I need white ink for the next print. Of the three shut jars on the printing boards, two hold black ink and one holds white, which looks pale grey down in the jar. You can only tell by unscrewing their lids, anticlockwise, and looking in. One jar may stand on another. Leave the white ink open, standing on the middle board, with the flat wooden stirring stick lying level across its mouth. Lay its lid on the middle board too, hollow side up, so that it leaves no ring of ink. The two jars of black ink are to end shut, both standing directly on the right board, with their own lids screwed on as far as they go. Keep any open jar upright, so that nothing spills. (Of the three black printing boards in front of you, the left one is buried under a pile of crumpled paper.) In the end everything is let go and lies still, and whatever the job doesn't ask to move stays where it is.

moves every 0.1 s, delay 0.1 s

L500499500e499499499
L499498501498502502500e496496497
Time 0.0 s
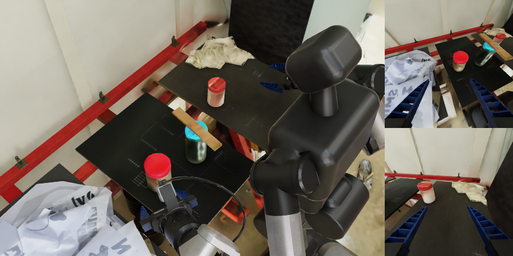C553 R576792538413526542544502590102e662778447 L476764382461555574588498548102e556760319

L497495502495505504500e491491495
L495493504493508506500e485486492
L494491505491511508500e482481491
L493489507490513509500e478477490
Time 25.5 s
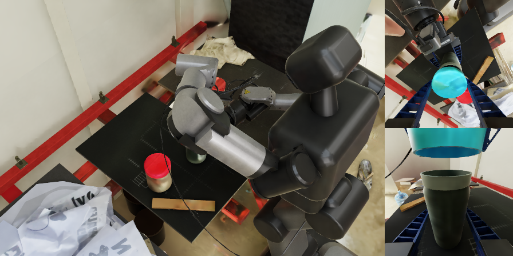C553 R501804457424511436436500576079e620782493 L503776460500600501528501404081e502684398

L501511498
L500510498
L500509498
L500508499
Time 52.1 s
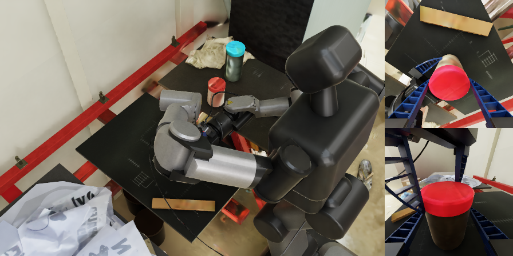C553 R490808442430509429429500570101e604780490 L492797444500600500402500482097e491700384

R499501500500500500460
R500500500500500500460
R500499499500500500460
R500499499500500500460
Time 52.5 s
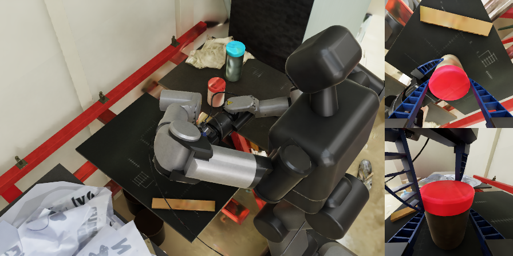C553 R490808442430510429429500570091e603780490 L492797444500600500402500482097e491700384

R500500499500500500460
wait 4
L500500500500492500490
L500499500500483500490
L500499500500465500490
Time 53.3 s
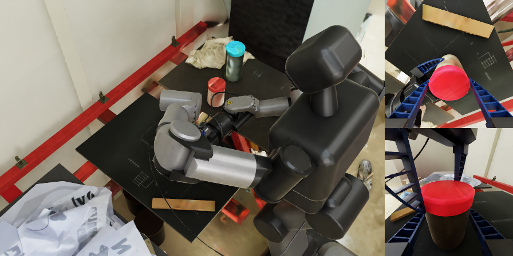C553 R490808442430510429429500570091e603780490 L492797444500600500403500474097e491699384

L500499500500450500490
L500499500500445500490
L500499500500445500490
L499500500500446500490
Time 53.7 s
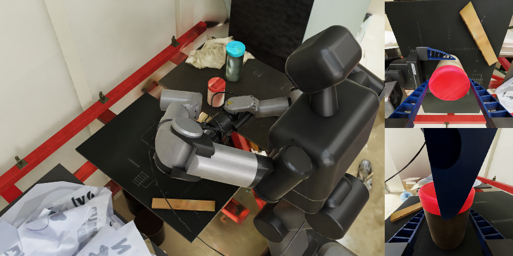C553 R490808442430510429429500570091e603780490 L493796444500600500445500416097e492697385

L499500500500446500490
L499490500500463501490
L499481500500481501490
L499462500500492500490
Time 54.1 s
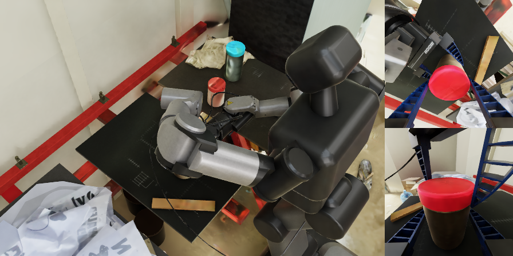C553 R490808442430510429429500570091e603780490 L492794444500600500506500400097e493694385

L500447500
L499463501
L499489500
L499502497
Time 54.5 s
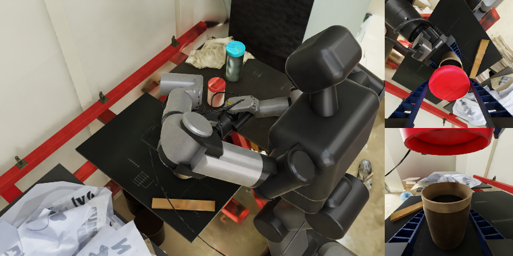C553 R490808442430510429429500570091e603780490 L492778445500600501511501401096e496689382

L500502497
L500502497
L500502497
L500502498
L500502498
hold
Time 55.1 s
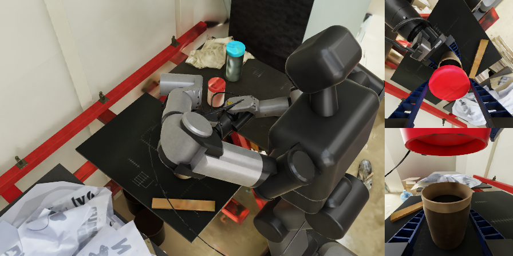C553 R490808442430510429429500570091e603780490 L492779444500600500511500401096e496689382

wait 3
L500506500
L500512500
L500515500
L500515500
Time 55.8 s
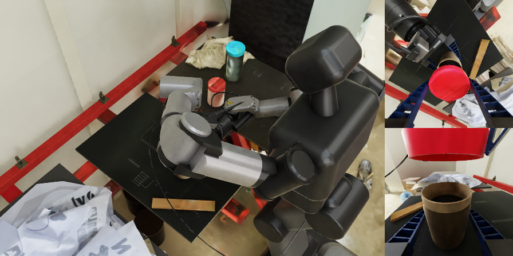C553 R490808442430510429429500570091e603780490 L492782444500600500511500401097e495690382

L500514500
L501512500
L501511500
L500510500
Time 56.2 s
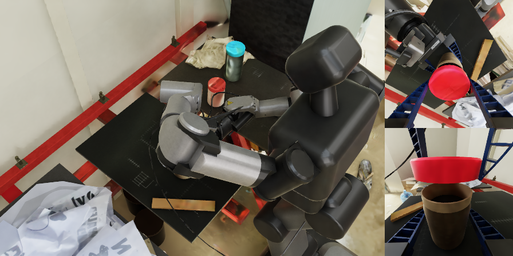C553 R490808442430510429429500570091e603780490 L492787444500600500511500401097e495691383

L500509500
L500508500
L500507500
L500507500
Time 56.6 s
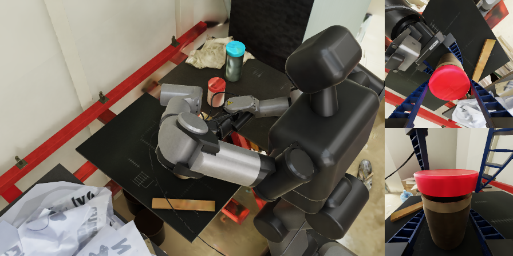C553 R490808442430510429429500570091e603780490 L492790444500600500511500401097e494693384

L501506501
L501506501
L500505501
L499504500
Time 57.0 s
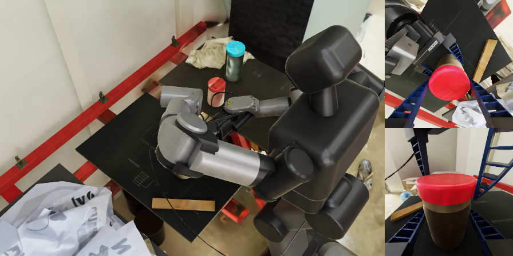C553 R490808442430510429429500570091e603780490 L493793444500600500511500401096e494693385

L499503500
L499504500
L499504500
L499504500
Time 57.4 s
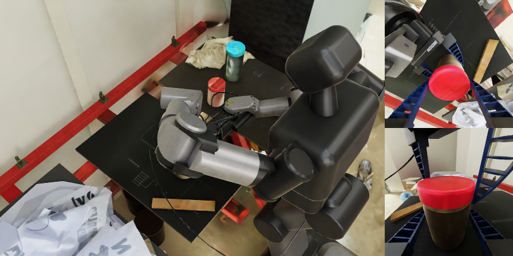C553 R490808442430510429429500570091e603780490 L493794444500600500511500401097e493694385

L499504500
L499504500
L499504500
L499504500500503501490
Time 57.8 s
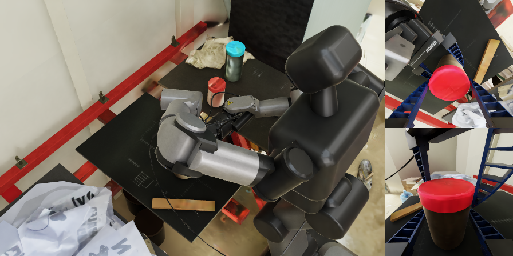C553 R490808442430510429429500570091e603780490 L493796444500600500511500401097e493695386

L499503500500506501490
L499502500500513500490
L499501500500518500490
L499500501500519500490
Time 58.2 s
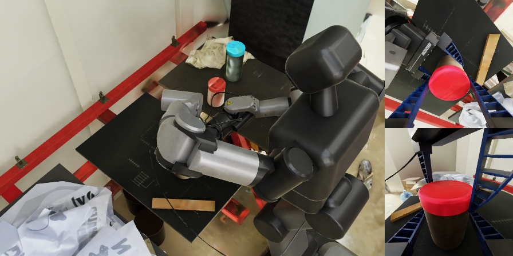C553 R490808442430510429429500570091e603780490 L493797444500600500493500400097e493695386

L499500501500519500490
L499500500500519500490
L499499500500519500490
L499499501500519501490
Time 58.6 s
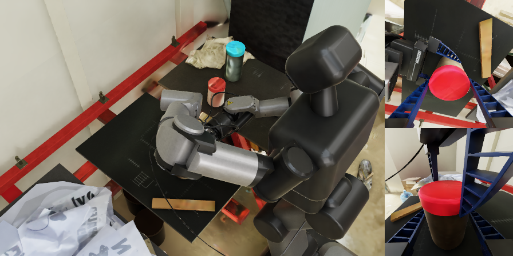C553 R490808442430510429429500570091e603780490 L493797444500600500464500407096e492696385

L499499501500519501490
L499499501500535500490
L499499501500550500490
L499499501501552500490
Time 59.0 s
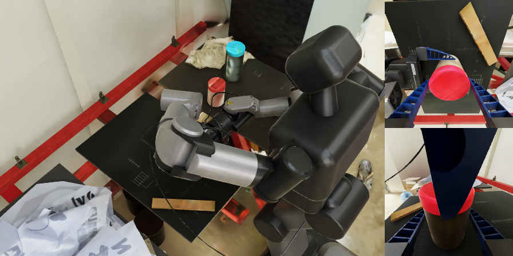C553 R490808442430510429429500570091e603780490 L493797443500600499429500429096e492698385

L499499501501550500490
L500499502501536500490
L500499502500523500490
L500499502500515500490
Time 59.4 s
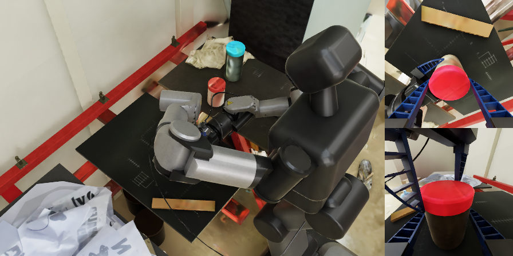C553 R490808442430510429429500571091e603780490 L492797443500600500401500485097e491700383

L500499501500512500490
L500499502500507501490
L500499502501503501490
L500499502
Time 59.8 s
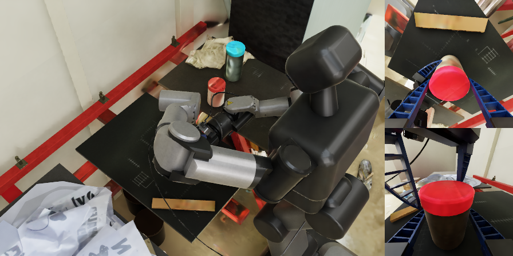C553 R490808442430510430429500571091e603780490 L492797443500600500400500494096e491700383

L500499502
L500499502
L500499502
L500499502
L500499502
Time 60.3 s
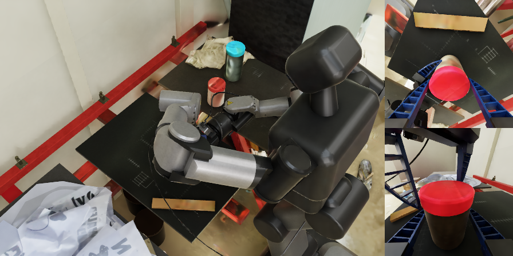C553 R490808442430510430429500571091e603780490 L492797443500600500400500495096e491700383

L500499502500501500514
L500499502500501500506
L500499502500500500505
hold
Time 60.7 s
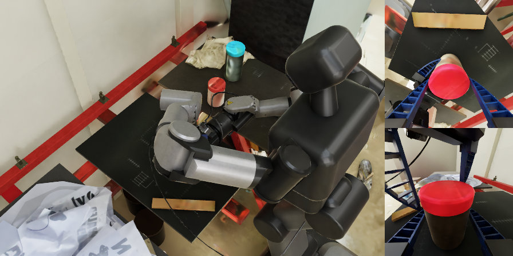C553 R491808442430510429428500570091e603780490 L492796444500600500400500498101e491700384

R498500501 L500501498
R499500501 L500501498
L500480498
L501459499
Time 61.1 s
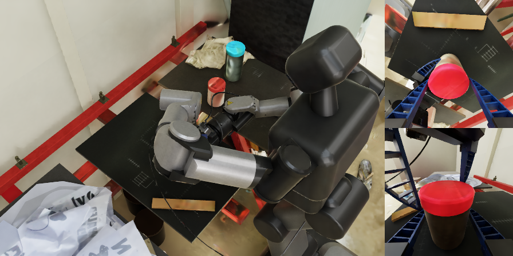C553 R490808441430510429429500570091e603780490 L493794443500600498400500497101e491698382

L502448496
L505450488
L504471491
L501490499
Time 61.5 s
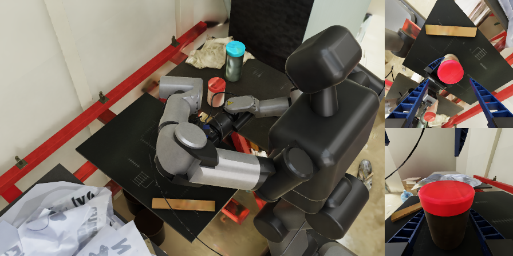C553 R490808442430510429429500570091e604780490 L494778440500600499400500496101e493693377

hold
hold
R505487507500503500490
R510474513500505500490
R518477519500506502490
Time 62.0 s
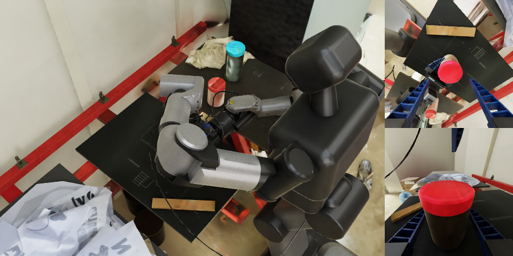C553 R492805445427511433432501574091e609780492 L494776440500600500400500496101e494692376

R523488521500507502490
R526498527499509500490
R516496519499507501490
R516496518499506501490
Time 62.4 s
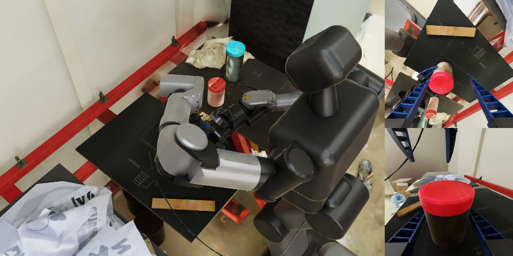C553 R500803454420511441441500580091e623780496 L494776440500600500400500497101e494692376

R520495522499508501490
R523496529500510500490
R516496518500506500490
R516496518500506501490e524500493
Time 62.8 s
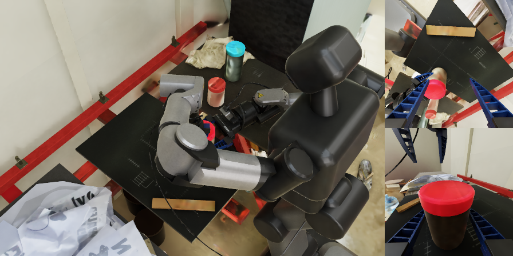C553 R507803462415511449449500586091e634780496 L494776440500600500400500497101e494692376

R520495523499509501490e530500489
R524497529499510501490
R516497519500506501490
R516497519500507501490
